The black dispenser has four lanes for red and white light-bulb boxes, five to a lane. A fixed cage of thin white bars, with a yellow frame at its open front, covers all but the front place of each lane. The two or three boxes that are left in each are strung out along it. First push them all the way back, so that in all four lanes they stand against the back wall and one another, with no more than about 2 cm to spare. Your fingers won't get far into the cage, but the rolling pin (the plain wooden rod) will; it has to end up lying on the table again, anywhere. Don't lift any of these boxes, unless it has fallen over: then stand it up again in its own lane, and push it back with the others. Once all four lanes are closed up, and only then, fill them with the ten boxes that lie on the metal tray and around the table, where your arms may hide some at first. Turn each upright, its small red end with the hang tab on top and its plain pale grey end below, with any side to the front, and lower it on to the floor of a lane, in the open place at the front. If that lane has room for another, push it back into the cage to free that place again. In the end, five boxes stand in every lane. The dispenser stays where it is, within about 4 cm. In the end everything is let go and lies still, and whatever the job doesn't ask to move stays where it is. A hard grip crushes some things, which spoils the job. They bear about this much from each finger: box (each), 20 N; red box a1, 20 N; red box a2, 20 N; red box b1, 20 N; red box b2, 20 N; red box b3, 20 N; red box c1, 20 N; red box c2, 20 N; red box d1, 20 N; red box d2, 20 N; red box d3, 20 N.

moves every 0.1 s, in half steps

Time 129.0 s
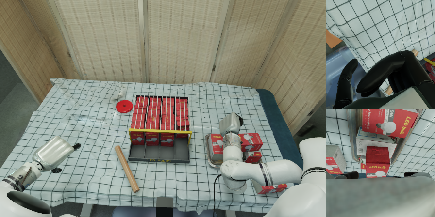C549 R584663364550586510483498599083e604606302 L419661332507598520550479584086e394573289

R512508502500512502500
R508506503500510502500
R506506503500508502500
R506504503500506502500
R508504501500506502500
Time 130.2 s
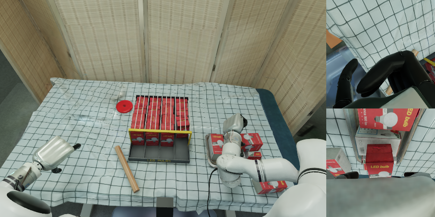C549 R589666365550587503494500600083e602608303 L419661332507598520550479584086e394573289

R496498501
hold
hold
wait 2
R504520501
R510536501
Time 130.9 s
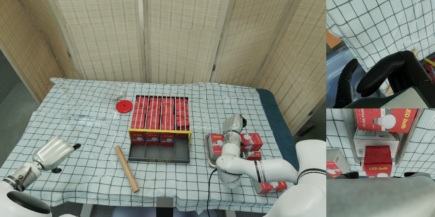C549 R589668365549587504494499600083e602608302 L419661332507598520550479584086e394573289

R512538498
R510528499
R508524499
R508522499
R506518501
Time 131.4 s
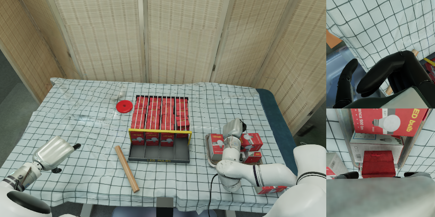C549 R591674365549587503494500600083e602611300 L419661332507598520550479584086e394573289

R506516501
R504514501
R504514499
R504514499
R504512499
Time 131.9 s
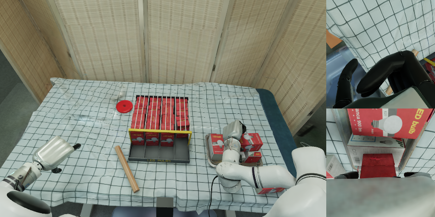C549 R591677365549587503494500600083e601612300 L419661332507598520550479584086e394573289

R504506501500500500494
R502502500500500500494
R502502500500500500488
R502500500500502500488
R502500500500502498488
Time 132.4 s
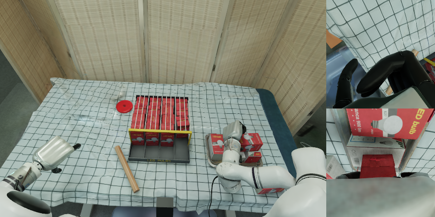C549 R592678365549587503494499600070e601613299 L419661332507598520550479584086e394573289

R502500500500500498488
R500500500500500500488
R500500500500500500488
R500500500500500500488
R500500500500500500488
